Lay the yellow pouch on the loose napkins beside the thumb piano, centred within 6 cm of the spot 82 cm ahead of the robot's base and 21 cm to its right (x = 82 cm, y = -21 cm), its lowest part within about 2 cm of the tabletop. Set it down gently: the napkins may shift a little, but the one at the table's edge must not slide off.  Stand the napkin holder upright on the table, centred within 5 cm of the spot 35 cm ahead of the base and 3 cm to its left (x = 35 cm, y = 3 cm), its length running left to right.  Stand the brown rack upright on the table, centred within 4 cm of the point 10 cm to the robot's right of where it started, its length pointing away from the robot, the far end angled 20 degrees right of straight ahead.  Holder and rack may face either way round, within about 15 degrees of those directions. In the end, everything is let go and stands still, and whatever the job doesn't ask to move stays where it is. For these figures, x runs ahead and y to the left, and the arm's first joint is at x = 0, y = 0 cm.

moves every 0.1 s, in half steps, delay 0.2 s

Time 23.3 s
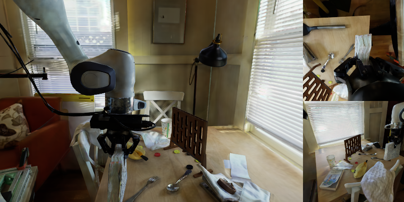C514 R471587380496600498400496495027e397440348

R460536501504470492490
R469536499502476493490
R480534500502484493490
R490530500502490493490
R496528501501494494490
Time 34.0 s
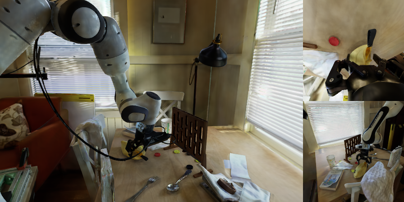C514 R480624459478594526423500436088e443478382

R500512503
R500510503
R500510503
R500510503
R500508503
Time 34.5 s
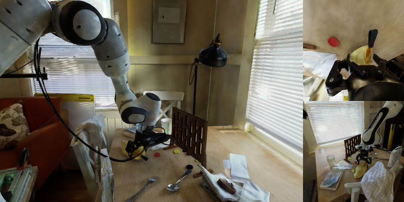C514 R480625459478594526423499436088e443479382

R501504502
hold
hold
R503498498
R502498496
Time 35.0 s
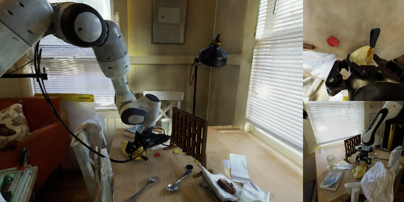C514 R480626460478594526423500436088e443480383

R502498496
R502500496
hold
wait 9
R499498498500502500460
R499498498500502500460
